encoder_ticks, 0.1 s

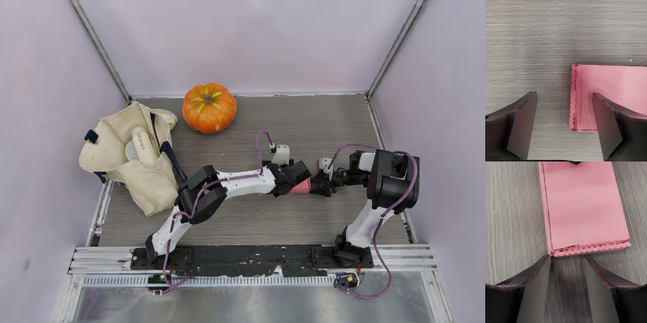R joints -15 104 47 -45 -60 -105, 264 -244 20, 13 87 -48, 99 -14 1, 40. L joints -64 128 96 -36 -41 -57, 291 -98 44, 72 2 -70, 3 -100 0, 65. Camera -168 12 962, 50 1 -87, -1 -100 -2
1872,3235,2584,1532,1361,851,40,1319,3500,3141,1643,1577,1397,65

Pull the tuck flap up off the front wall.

1869,3231,2577,1531,1356,860,40,1315,3495,3135,1634,1584,1402,65
